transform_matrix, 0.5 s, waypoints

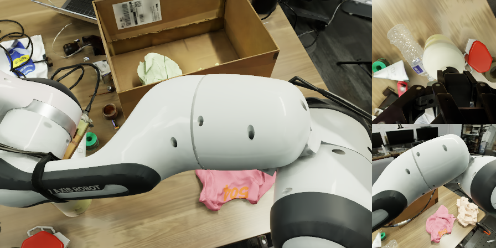R 432 589 289, -1 -1 -100, -82 57 0, 28. Camera 92 371 997, 48 -12 -87, -25 -97 0
matrix: -0.569 -0.822 -0.007 0.432 -0.822 0.569 -0.006 0.589 0.009 0.002 -1.000 0.289; gripper: 0.028

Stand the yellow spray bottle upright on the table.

matrix: -0.603 -0.798 -0.002 0.431 -0.798 0.603 0.002 0.585 0.000 0.003 -1.000 0.288; gripper: 0.000
